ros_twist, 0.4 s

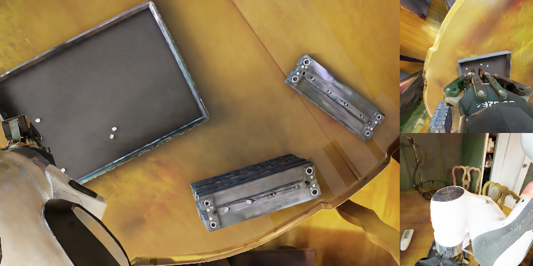R 487 339 64, 0 2 -100, 95 30 1, 18. Camera 583 223 681, -9 -15 -98, 2 -99 15

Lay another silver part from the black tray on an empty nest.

twist: {linear: {x: 0.014, y: 0.005, z: -0.032}, angular: {x: -0.01, y: 0.00, z: 0.00}}
gripper: {position: 0.018}
